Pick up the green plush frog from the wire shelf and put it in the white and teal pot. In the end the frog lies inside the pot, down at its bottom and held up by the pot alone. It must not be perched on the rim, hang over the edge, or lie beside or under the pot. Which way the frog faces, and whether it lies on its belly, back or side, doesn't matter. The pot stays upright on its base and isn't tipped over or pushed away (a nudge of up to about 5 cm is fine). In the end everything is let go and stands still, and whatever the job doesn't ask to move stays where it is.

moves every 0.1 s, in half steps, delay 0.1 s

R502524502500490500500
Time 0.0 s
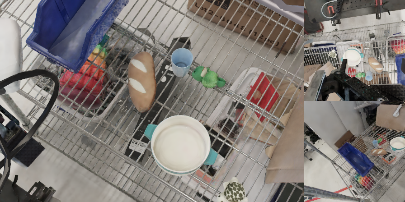C570 R458649291514599497425512564088e402585182

R504550503500482502500
R512574511500470502500
R521588517500464502500
R525586519500464502500
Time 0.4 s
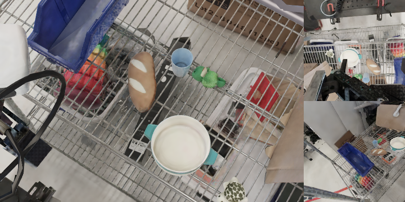C570 R459656292513599498419512558088e403584182

R533584525500462502500
R542580531500460502500
R544572534500462502500
R551570539500462502500
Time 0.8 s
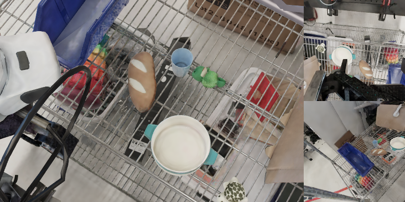C570 R463668295512599500410511543088e407583186

R554568544500460500500
R554564544500462500500
R556564546500460500500
R559562551500460502500
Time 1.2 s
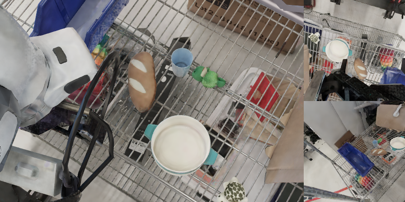C570 R470679300510599502404510526088e413581194

R559556551500462502500
R564552556500462502500
R569550561500460500500
R567548561498462500500
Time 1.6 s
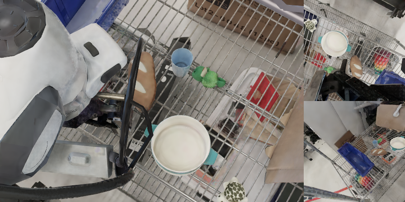C570 R478688306508600503401508508088e421581203

R570548564498460500500
R572550566498460500500
R570546564500462500500
R574548567500462500500
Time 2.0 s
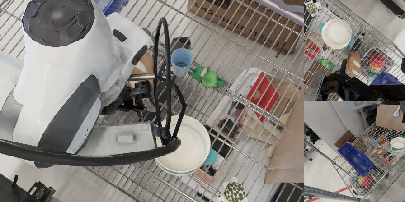C570 R486696313506600504401507490088e428582213

R576548567500460500500
R574546565500462500500
R576548565500462502500
R578548567502462502500
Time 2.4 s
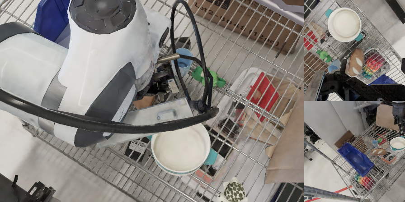C570 R495703320505600504404506471088e436586224

R574546567502464502500
R573548570504464503500
R573550572503462505500
R569548572503464505500
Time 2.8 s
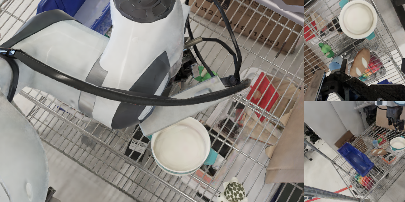C570 R504710327504600503411505454088e444592233

R569550572503464505500
R568552574503462505500
R563550568501464506500
R563552568501464506500
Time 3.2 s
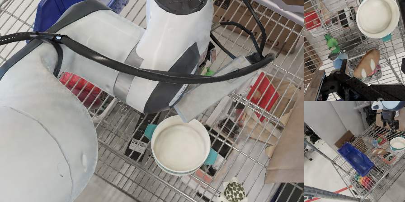C570 R512717333503600504420505441088e451599240

R564554566499462506500
R562552564499464506500
R562556564499462506500
R561560562499462504500
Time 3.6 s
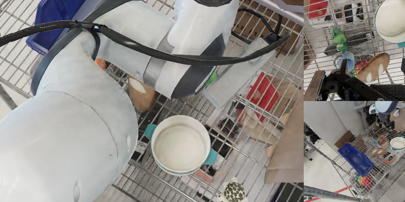C570 R521727342499600504433503426088e460610248

R559558557499464504500
R547542547500474502500
R539538539500476502500
R532530533500478502500
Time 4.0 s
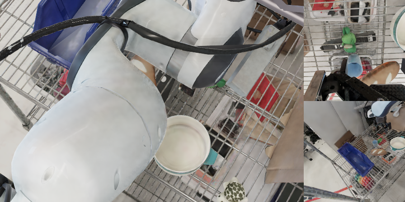C570 R527735348497600504445502417088e466622254

R528526530500480502500
R525524526500482502500
R524520521500486502500
R523516519500488502500
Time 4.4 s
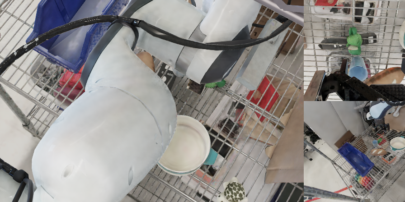C570 R529740352496600503452501412088e469629257

R521514517500488500500
R519512516500488500500
R517512516500488500500
R516508513500490502500
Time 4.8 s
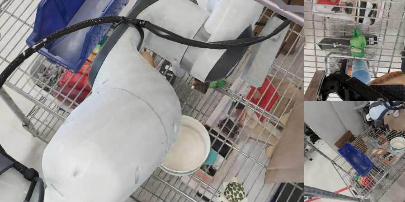C570 R531743353496600503456501410088e470634258

R514504511500492502500
R512500509
R511496506
R509494504
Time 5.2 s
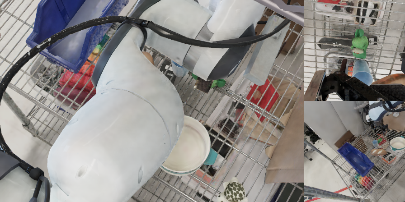C570 R532745354496600503458501409088e471637259

R507494504
R506496501
R504498501
hold
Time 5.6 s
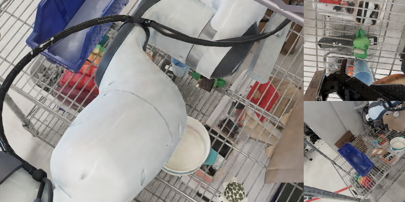C570 R533744355495600503460500409088e471638259

hold
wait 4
R509526506503498496500
R519552514505498495500
R521578519508496493500
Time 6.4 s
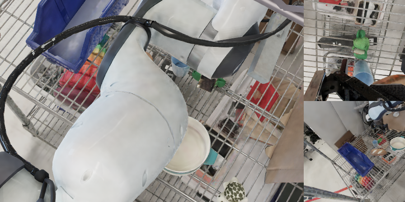C570 R533745355495600502460500408088e472639259

R522590521510496492500
R519574518509498494500
R515562517508498493500
R513548517507500495500
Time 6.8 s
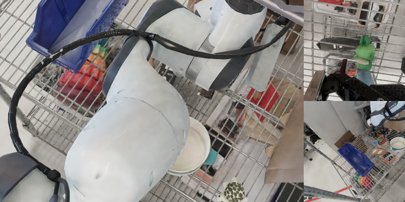C570 R534757356496600504462503408088e473646260

R513540517505500495500
R511536517505500495500
R509530516505500495500
R507526518505500495500
